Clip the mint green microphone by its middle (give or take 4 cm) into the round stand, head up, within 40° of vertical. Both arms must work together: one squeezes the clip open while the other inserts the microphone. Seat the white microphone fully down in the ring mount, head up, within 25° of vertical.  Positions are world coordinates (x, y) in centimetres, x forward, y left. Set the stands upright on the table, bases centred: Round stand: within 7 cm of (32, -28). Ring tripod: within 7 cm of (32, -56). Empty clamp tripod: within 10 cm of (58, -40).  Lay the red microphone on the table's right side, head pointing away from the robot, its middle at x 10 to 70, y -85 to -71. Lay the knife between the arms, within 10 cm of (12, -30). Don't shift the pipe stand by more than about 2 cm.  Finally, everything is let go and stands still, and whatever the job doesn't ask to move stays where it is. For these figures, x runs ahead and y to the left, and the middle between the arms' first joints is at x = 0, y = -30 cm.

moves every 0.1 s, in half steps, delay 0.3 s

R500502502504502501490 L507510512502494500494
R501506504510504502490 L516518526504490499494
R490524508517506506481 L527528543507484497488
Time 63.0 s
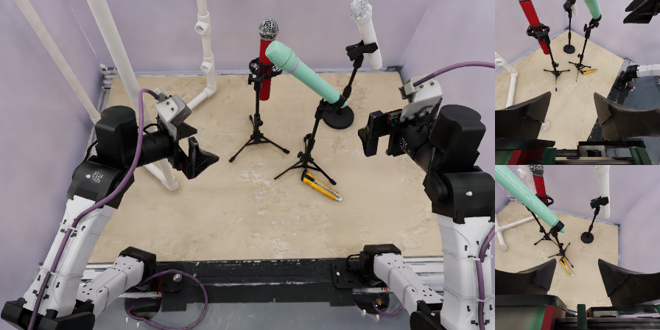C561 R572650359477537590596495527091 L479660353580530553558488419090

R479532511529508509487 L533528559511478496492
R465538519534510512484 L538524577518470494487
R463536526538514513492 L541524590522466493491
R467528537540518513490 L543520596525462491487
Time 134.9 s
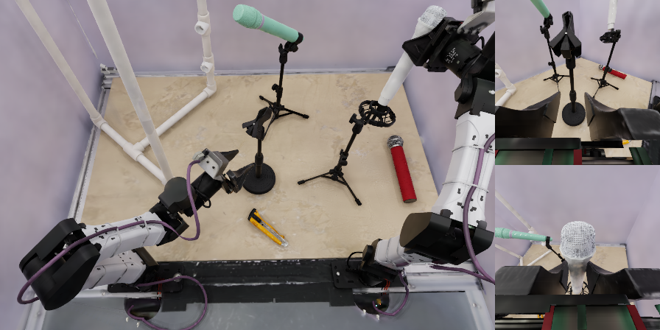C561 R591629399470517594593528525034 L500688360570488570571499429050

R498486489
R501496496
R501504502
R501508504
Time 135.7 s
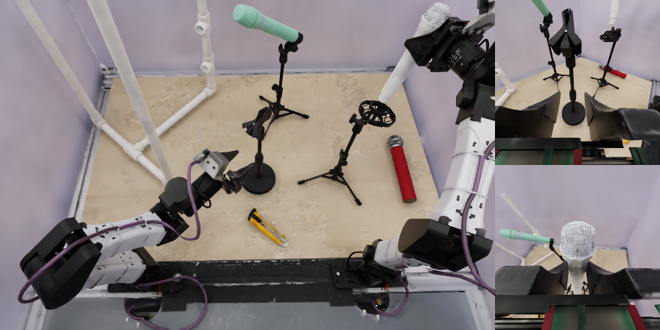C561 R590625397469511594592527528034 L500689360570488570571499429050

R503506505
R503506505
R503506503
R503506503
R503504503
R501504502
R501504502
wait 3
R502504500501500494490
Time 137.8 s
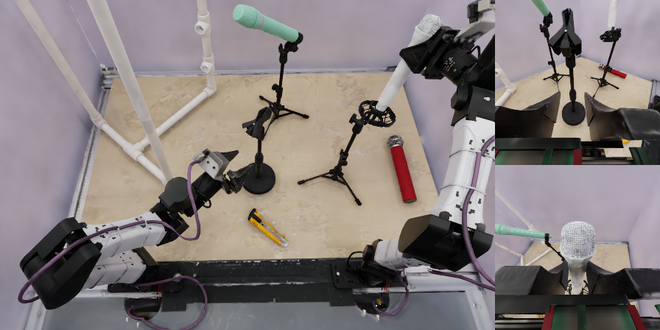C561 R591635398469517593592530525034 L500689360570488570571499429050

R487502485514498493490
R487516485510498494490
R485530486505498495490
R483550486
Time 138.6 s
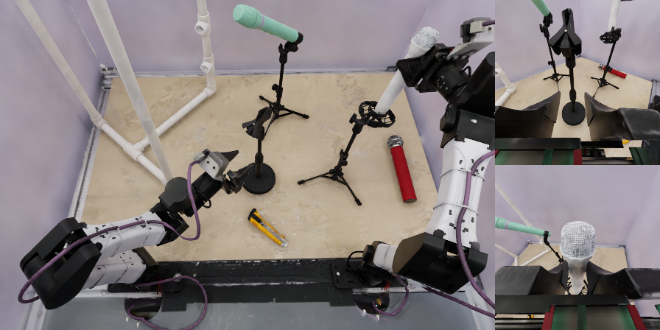C561 R590638394470509595593523527034 L500689360570488570571499429050

R483540486510500494490
R485508486516500491490
R486496489519500490490
R487496493516498491490
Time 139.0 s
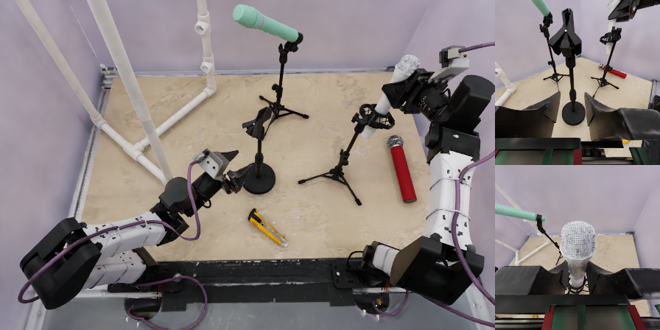C561 R587658392469518593592530525034 L500689360570488570571499429050

R487502493512498493490
R489498495510498494490
R489496495510498494490
R487494493512498493490
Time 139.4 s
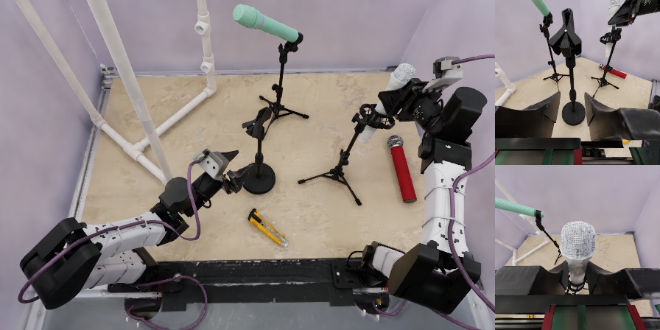C561 R586660390469516594593528526034 L500689360570488570571499429050

R487500493512498493490
R487502493510498494490
R489496495510498494490
R491490496510500494490
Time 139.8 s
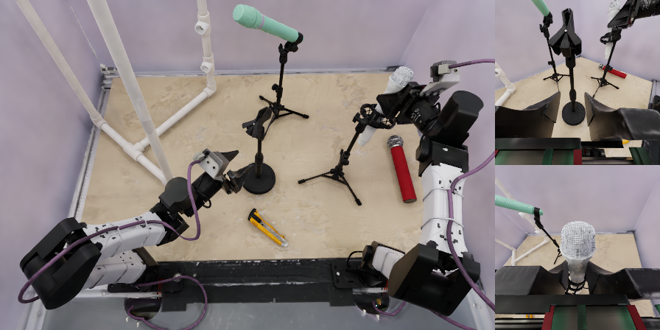C561 R586663390469515594593528526034 L500689360570488570571499429050

R491486496510500494490
R491486496510498494490
R491486496510498494490
R493486496510498494490
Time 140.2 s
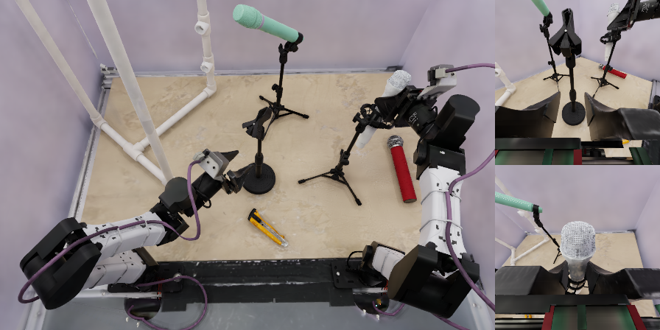C561 R586664390469515594593528526034 L500689360570488570571499429050

R493486496510498494490
R496488499507500496490
R498492500
hold
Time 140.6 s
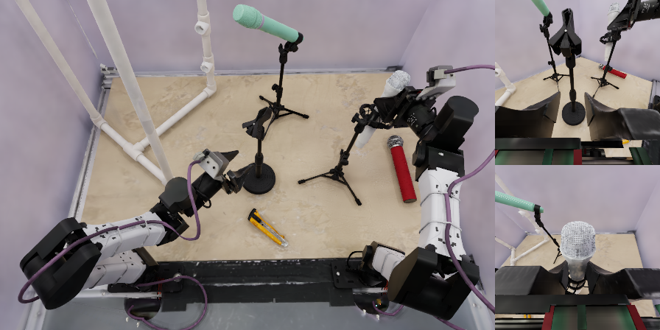C561 R585664389469514594593526527034 L500689360570488570571499429050

hold
hold
hold
hold
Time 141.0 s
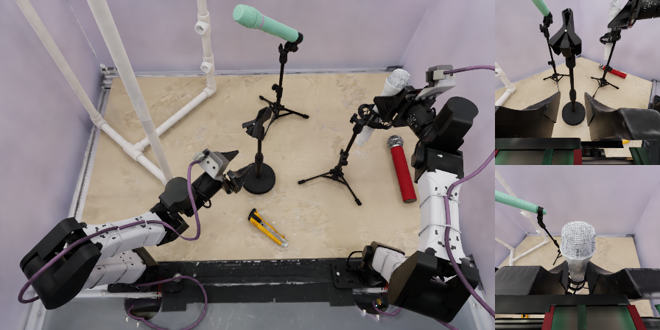C561 R584662389469512594593524528034 L500689360570488570571499429050

hold
R500502500498500500514
R500502500498500500505
hold
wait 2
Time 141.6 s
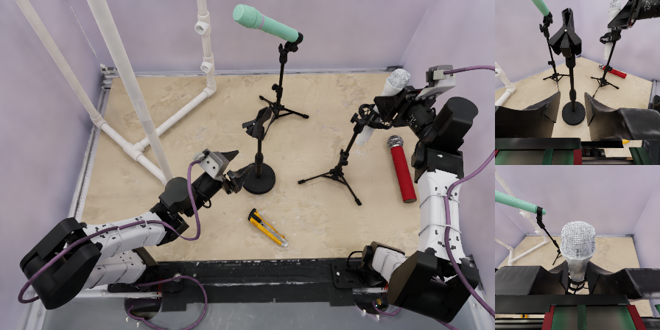C561 R585662389470512595593523527043 L500689360570488570571499429050

hold
R498502500500498502514
hold
hold
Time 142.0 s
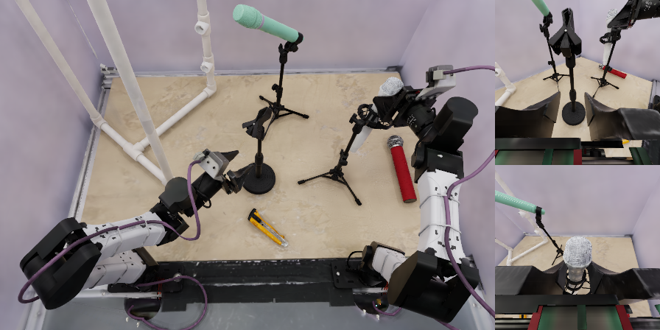C561 R585662389470512595594523527042 L500689360570488570571499429050

R500502500500500502491
R500502500500500502490
R500502500500500502492
hold
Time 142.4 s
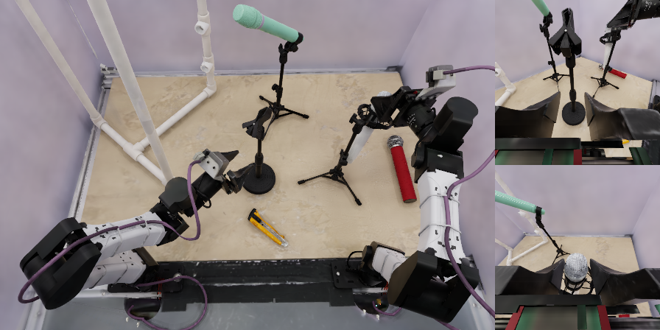C561 R585662389470512595594523527054 L500689360570488570571499429050

hold
hold
R500502500500500502523
R500500500500500502523
R500502500500500500518
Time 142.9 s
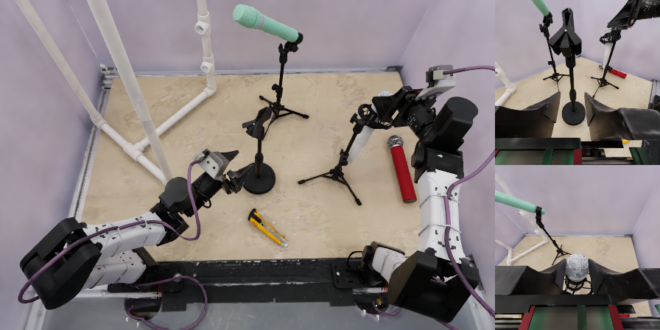C561 R585662389470512595593523527048 L500689360570488570571499429050

hold
hold
hold
hold
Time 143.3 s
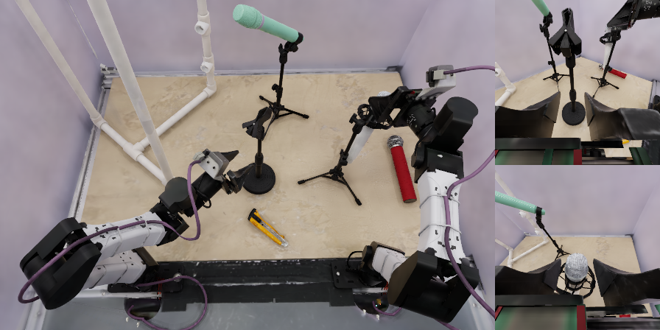C561 R585663389470512595593524527070 L500689360570488570571499429050

R500478500 L488506518
R500458500 L473512535
R500422500 L459520569
R500388500 L456520590
R493376503499500498500 L479510608503508497500
R485386503495500495500 L505490620506514493500
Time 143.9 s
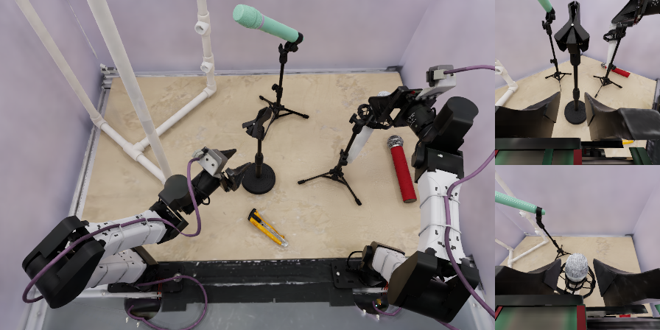C561 R585659389470511595593523527070 L496693366568492573573500432050

R453430509498498483500 L540454628512518491500
R422466517501498469500 L558444631514518491500
R404500523508500459500 L570448621512516494500
R409504530513506452500 L576460616507514497500
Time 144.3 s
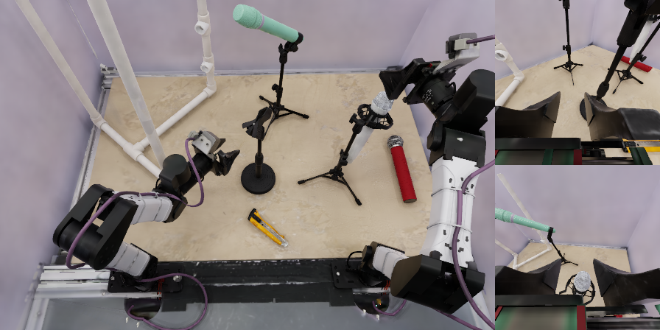C561 R582636390468505595594518530070 L492703385567499574574498433050

R422494537521512447500 L577472608500510500500
R426492542525516444500 L581482603497508503500
R427488549530518443500 L578488588495508505500
R425480548534516444500 L576490577494508507500
